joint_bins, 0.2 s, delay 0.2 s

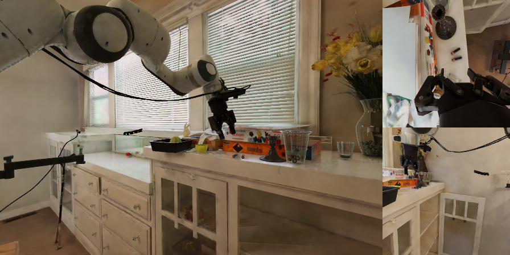R joints 2 45 13 -58 -26 113 -73, 810 80 86, 22 -20 -95, -97 -6 -22, 76. Camera 199 -448 152, 62 79 -4, 79 -62 -1

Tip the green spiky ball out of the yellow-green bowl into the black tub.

125 118 129 107 138 149 151 218
